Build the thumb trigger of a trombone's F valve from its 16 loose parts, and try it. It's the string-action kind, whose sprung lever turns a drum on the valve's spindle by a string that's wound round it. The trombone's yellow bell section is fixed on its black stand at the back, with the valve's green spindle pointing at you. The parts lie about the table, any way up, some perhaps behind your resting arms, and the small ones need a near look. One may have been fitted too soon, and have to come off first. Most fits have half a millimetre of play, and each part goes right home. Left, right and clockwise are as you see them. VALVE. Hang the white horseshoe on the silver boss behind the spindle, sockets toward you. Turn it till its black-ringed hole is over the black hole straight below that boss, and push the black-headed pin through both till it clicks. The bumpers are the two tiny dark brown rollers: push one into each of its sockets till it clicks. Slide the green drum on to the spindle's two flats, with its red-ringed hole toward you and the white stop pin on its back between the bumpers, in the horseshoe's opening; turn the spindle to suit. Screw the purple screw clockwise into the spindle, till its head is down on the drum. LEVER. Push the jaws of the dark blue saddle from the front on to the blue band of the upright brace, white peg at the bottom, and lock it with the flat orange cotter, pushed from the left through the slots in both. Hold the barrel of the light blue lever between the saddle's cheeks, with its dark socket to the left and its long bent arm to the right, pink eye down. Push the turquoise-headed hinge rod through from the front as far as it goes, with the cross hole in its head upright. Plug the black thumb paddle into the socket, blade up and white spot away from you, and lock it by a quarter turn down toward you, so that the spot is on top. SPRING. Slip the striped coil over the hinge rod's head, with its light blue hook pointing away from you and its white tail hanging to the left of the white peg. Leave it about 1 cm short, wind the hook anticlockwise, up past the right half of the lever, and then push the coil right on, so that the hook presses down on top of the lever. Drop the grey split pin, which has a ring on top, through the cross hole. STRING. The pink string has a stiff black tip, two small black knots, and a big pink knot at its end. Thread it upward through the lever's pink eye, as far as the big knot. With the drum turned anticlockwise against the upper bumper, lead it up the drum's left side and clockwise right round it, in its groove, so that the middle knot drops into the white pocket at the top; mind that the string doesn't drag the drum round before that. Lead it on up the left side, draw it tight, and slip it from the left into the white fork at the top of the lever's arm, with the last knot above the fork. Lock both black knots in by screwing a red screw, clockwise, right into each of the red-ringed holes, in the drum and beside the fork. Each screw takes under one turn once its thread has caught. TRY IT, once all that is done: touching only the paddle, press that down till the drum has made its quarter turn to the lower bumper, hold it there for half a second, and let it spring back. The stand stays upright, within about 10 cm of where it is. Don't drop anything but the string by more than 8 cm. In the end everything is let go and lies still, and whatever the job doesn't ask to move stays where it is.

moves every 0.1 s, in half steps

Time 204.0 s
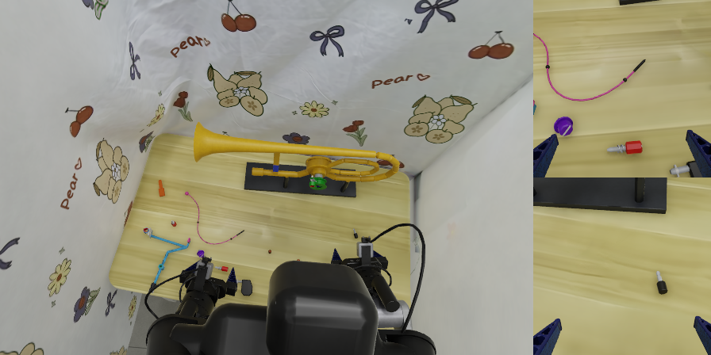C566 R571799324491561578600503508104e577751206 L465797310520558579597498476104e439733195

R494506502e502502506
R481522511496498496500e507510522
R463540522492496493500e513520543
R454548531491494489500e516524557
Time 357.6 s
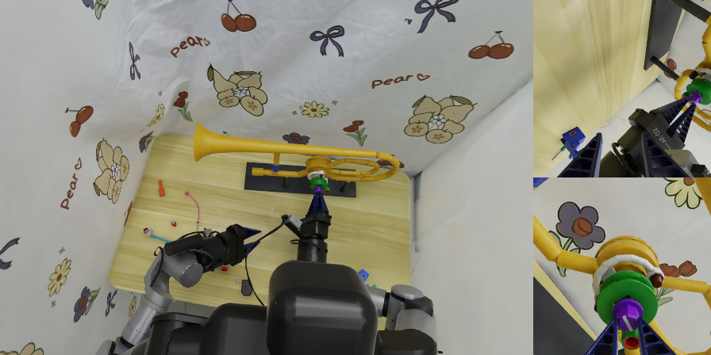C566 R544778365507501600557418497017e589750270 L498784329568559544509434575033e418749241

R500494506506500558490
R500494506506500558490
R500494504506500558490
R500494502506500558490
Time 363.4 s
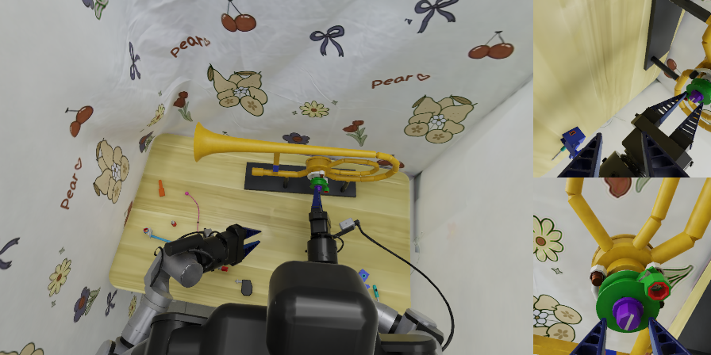C566 R544778366506500600530595498027e592754256 L498784329568559544509434575033e418749241

R500500502500500500466
R500500502500500500481
R500500502500500500484
R500500502500500500484
R500500502500500500484
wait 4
R500498502503500542490
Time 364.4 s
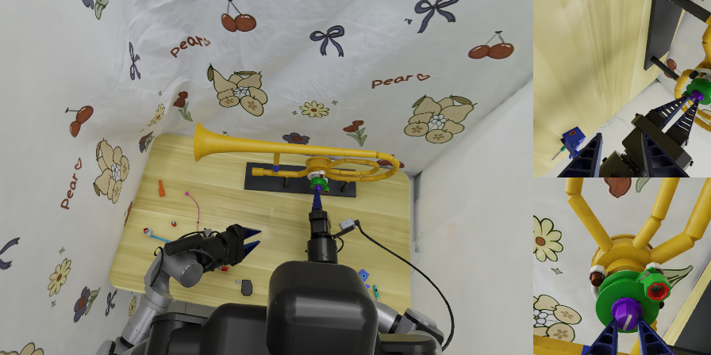C566 R544778366506500600523597498018e592754256 L498784329568559544509434575033e418749241

R500498502505500582490
R500498502508500588490
R500498502508500588490
R500498502506500588490
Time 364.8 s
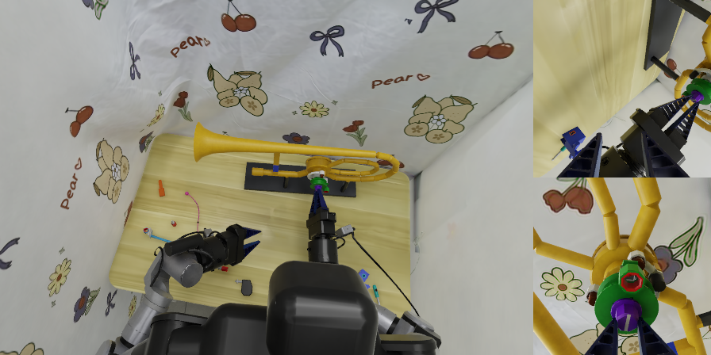C566 R544778366506500600457590503017e590755254 L498784329568559544509434575033e418749241

R500498502506500588490
R500500502503502550490
R500500500500500500490
R500500500500500500490
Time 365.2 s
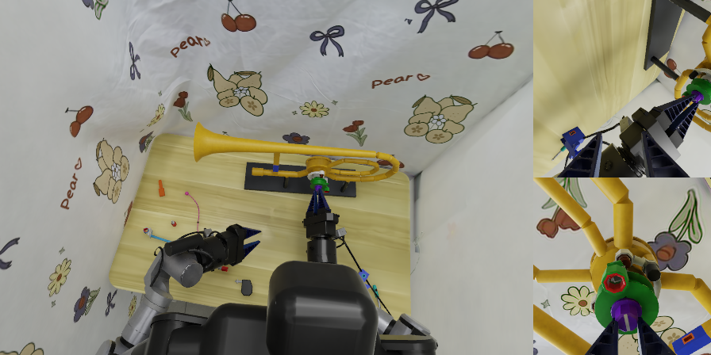C566 R544778367506500600434575504017e588756253 L498784329568559544509434575033e418749241

R500500500500500506490
hold
hold
hold
R500500500497500458490
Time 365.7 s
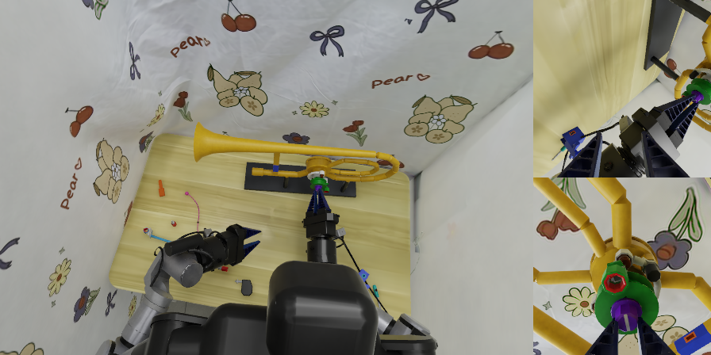C566 R544778367507500600438578504017e588756253 L498784329568559544509434575033e418749241

R500500500495500416490
R500500500494500410490
R500500500494500408490
R500498500494500408490
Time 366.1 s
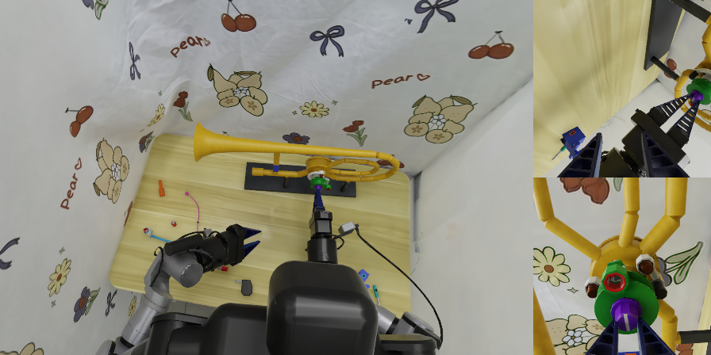C566 R544778367507500600504600500017e590755254 L498784329568559544509434575033e418749241

R500498500494500408490
R500498500494500408490
R500498500494500408490
R500498500494500408490
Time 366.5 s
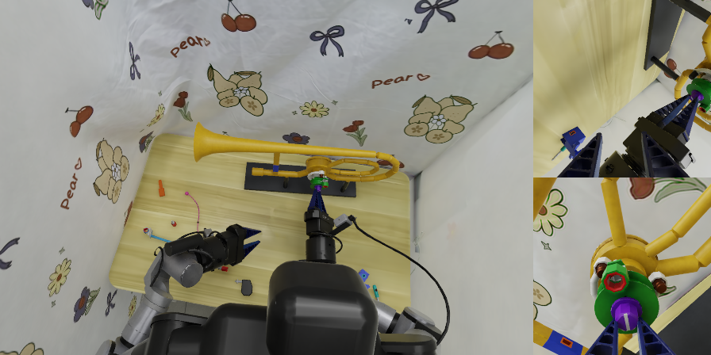C566 R544779367507500600570572495017e591754257 L498784329568559544509434575033e418749241

R500496500494498408490
R500496500497498448490
R500496500499500490490
hold
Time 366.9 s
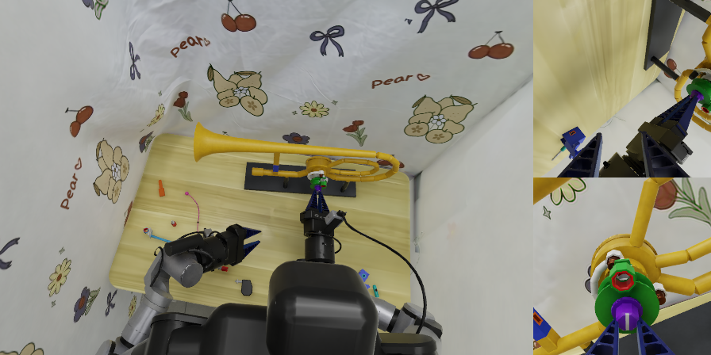C566 R544779367506501600588546494016e592753259 L498784329568559544509434575033e418749241

hold
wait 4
R500496500502500500514
R500496500502500500507
hold
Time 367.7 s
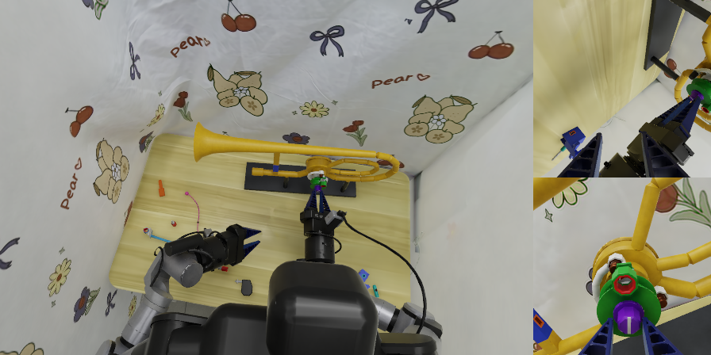C566 R544778367506500600589546495024e592753259 L498784329568559544509434575033e418749241

hold
hold
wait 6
R499502488 L473508514503506510500
R498500474 L447518525505512520500
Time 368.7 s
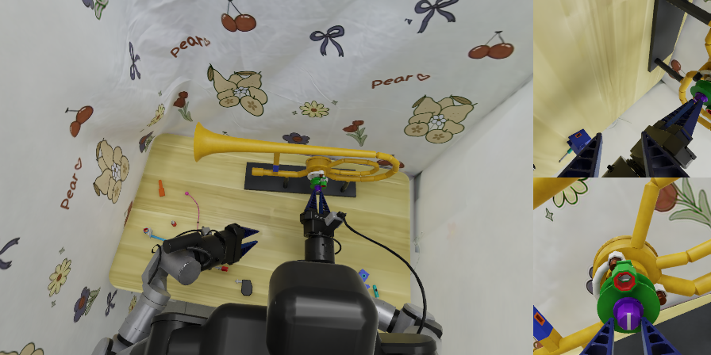C566 R544778365506500600588546495023e592754258 L494785330566562543514434574033e416748243

R498500470 L442518534505510522500
R498500472 L444518532505508522500
R498500470 L440518532506510524500
R498500472 L444518530505510522500
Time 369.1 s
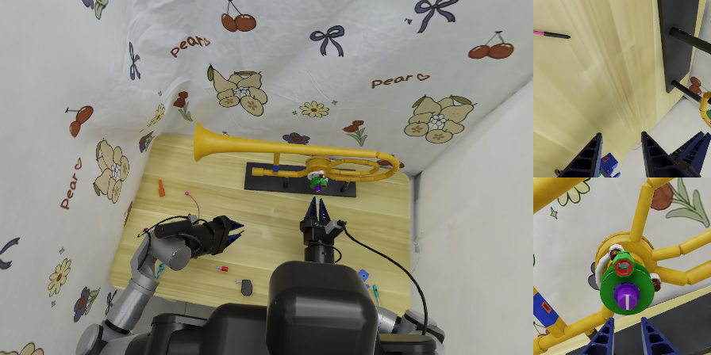C566 R543778359506500600588546495023e593754255 L482789336558571540531435569033e410743251

R499500484 L444518530506510524500
R500498496 L440520530506510526500
L446518529505510522500
L446520527503510522500
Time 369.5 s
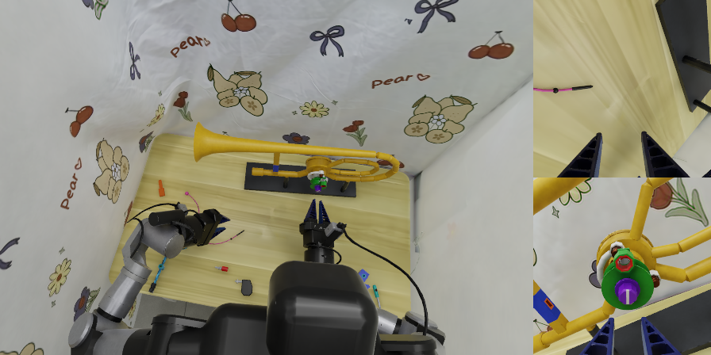C566 R543778358506500600588546495023e593754254 L470793342548578539547439563033e407739257

L442520530504512524500
L448518527505510522500
L446520527503510522500
L442522528504512524500
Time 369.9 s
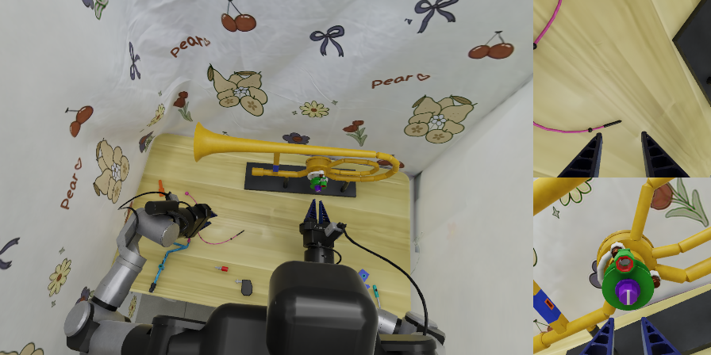C566 R543778358506500600588546495023e594754254 L458797348538584539562446557033e405735263

L446518529505510522500
L445520525506510524500
L442520528506510526500
L446518527503510522500
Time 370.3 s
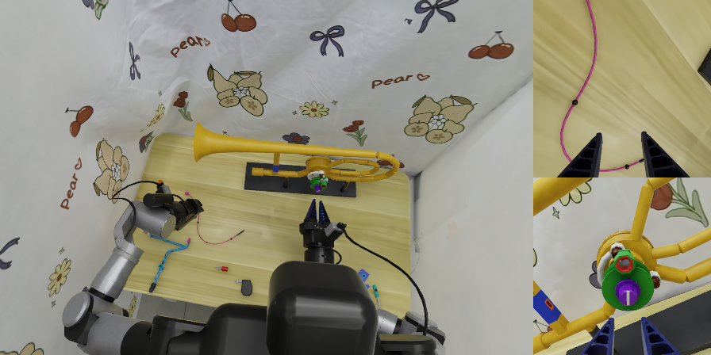C566 R543778358506500600588546495023e594754254 L446801354526588540575456549033e404733267

L446520527503510522500
L440520530504510524500
L448518527505510522500
L446518529505510522500e509502515
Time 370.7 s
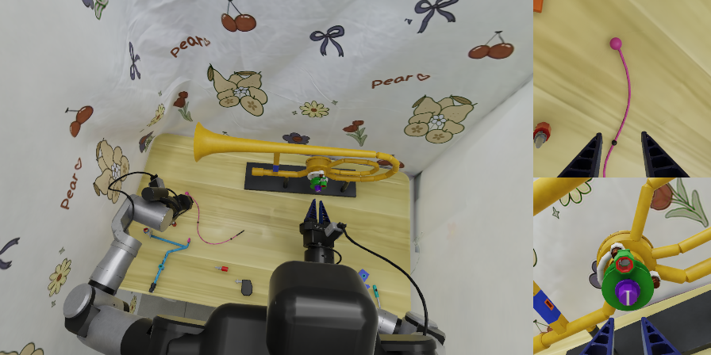C566 R543778358506500600588546495023e594754254 L434805360514590541585468541033e405731271

L442520528504510524500
L448518527503508522500
L448518527505510522500
L446520527505510522500
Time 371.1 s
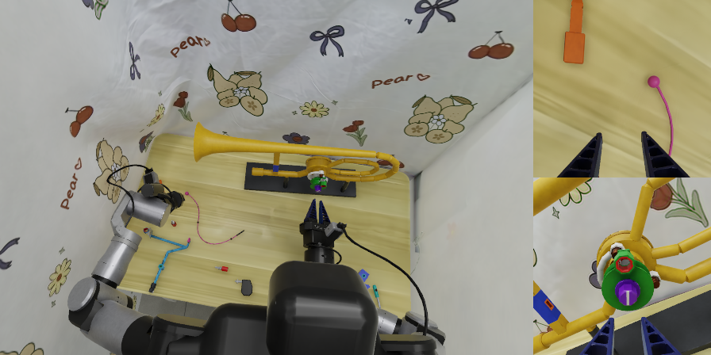C566 R543778358506500600588546495023e594754254 L422809366501590544593482533033e406731275

L449518525505508520500
L473510516503506512500
L479508511501504510500
L475510516503506510500
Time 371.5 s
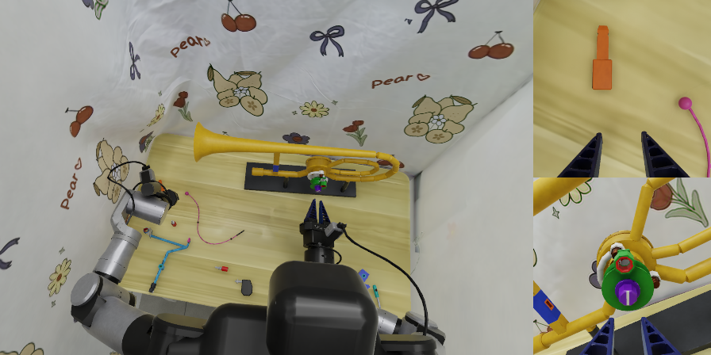C566 R543778358506500600588546495023e594754254 L415811370494589546595491529033e407731277

L477510513503506510500
L481508509503504508500
L487506509502502506500
L488504507500502506500
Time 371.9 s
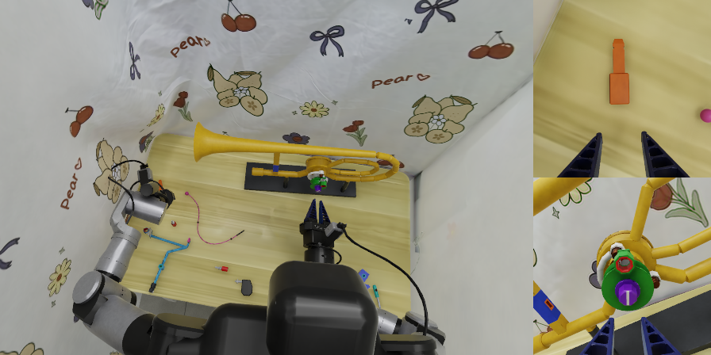C566 R543778358506500600588546495023e594754254 L410813371490587548596496526033e408731278

L492504506
L493504508500502504500
L492504506
L494502506502502504500
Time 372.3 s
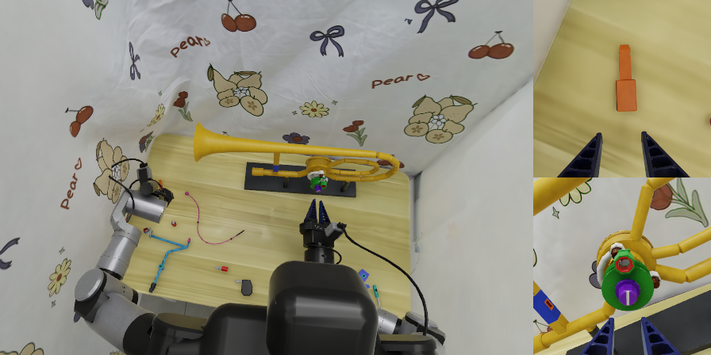C566 R543778358506500600588546495023e594754254 L408813373489587548597499525033e409731279

L494502504
L500504500
hold
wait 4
R506502500498502500500e500500498
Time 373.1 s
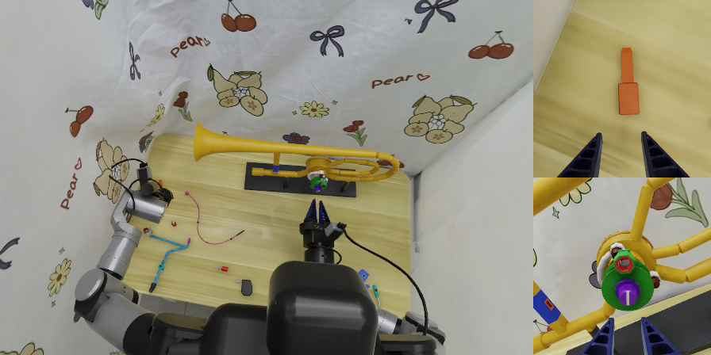C566 R543778358506500600588546494023e594754253 L408814373488587549597499525033e409731279

R522508499494508500500e499502492
R544514497488516501500e499504484
R564522492482522501500e496506476
R577528485478526501500e496506468
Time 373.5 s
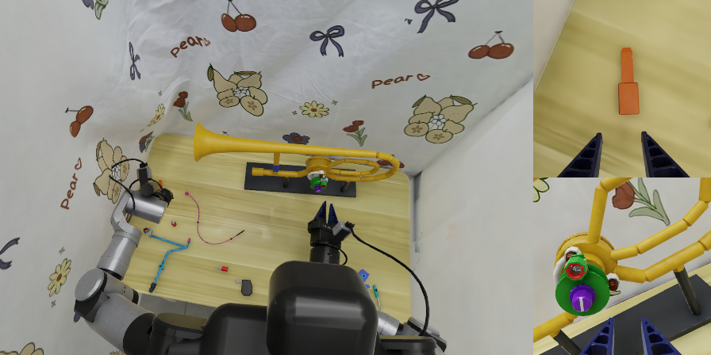C566 R555782357519511598587544478023e594755250 L408814373488587549597499525033e409731279

R591538474472530500500e496508462
R598546462466532500500e493506458
R601550448462530502500e495506452
R598554434458528505500e495504448
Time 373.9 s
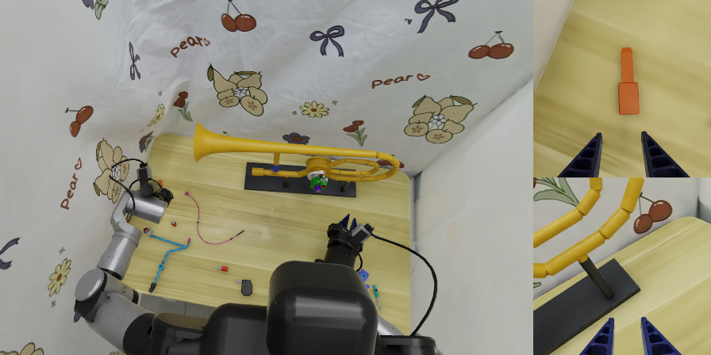C566 R575794347539537584579533449023e593756240 L408814373488587549597499525033e409731279

R593554422456524507500e495502446
R581548415454518507500e494498444
R572542407456514509500e492496444
R560534406461508511500e492494444
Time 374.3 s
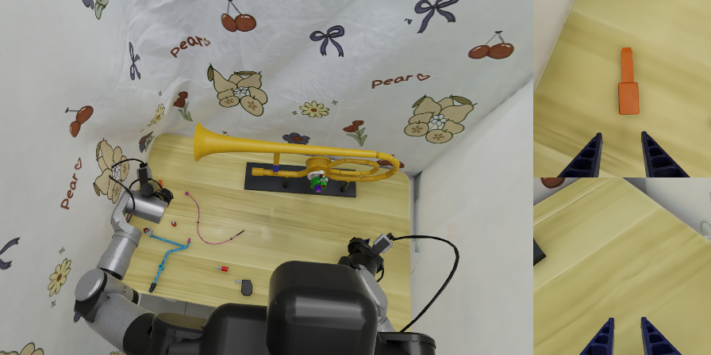C566 R592804328545564562572515432023e592756229 L408814373488587549597499525033e409731279

R550526405463504510500e492492444
R540516411467500510500e491490450
R531510420473498510500e493490452
R524504428477496509500e493488456
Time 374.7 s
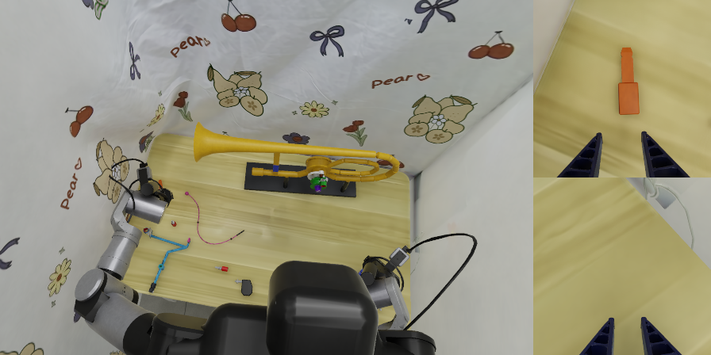C566 R599808309539581545572503431023e590754219 L408814373488587549597499525033e409731279

R516500439481494509500e494488462
R513496451486494507500e494490468
R510496463492496504500e494492474
R505496480496498502500e497494484
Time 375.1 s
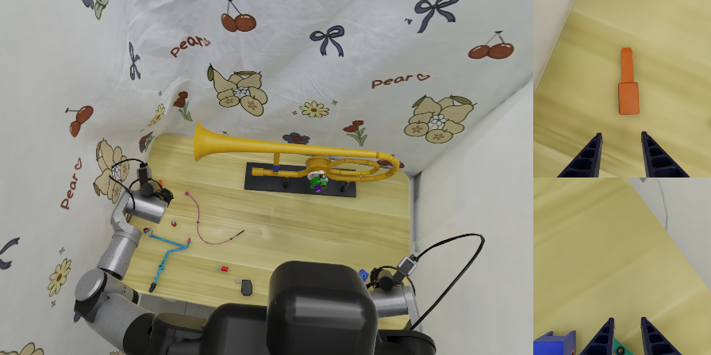C566 R601808300533586538575500434023e589752213 L408814373488587549597499525033e409731279

R502498494e498498496
hold
hold
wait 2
L503512510
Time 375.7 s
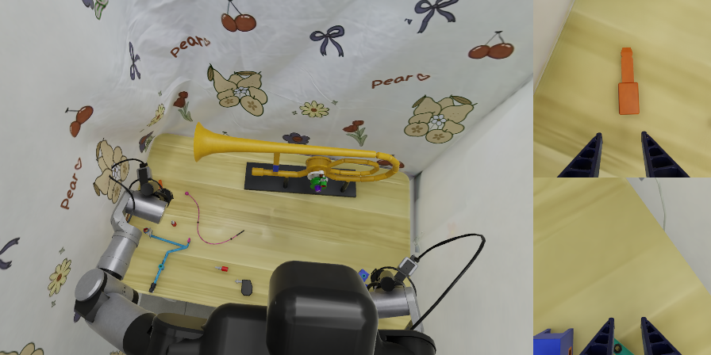C566 R602808299533586538575500434023e589752213 L408815373488587548597499525033e409732279

L507522518
L507518520
L501514516
L499514512
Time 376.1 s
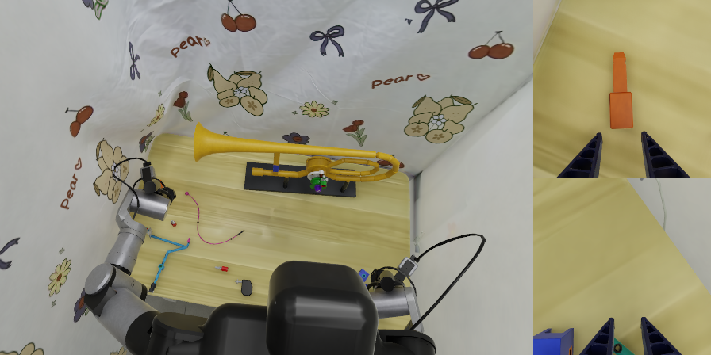C566 R601808299533586538575500434023e589752213 L409819376488587548597499525033e413733283

L499512510
L499506508
L498504506
L500504506
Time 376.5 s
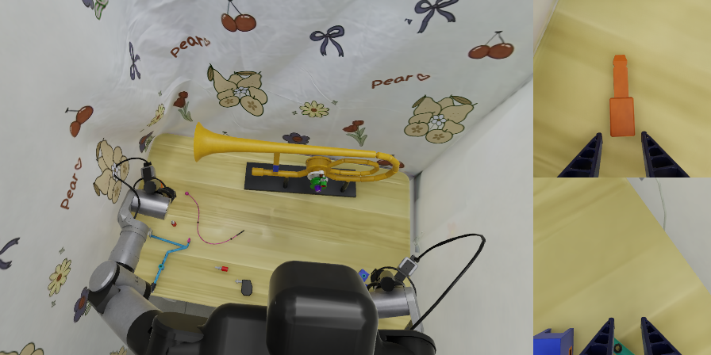C566 R601808299533586538575500434023e589752213 L409821377488587548597500525033e415734284

L501506508
L501506510
L498504506
L500500504
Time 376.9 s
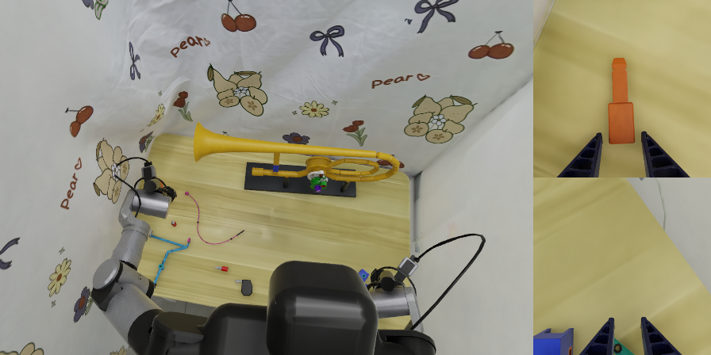C566 R601808299533586538575500434023e589752213 L408822378488587548597500525033e417734286

hold
L500500502500500500467
L500500502500500500467
L502500502500500500481
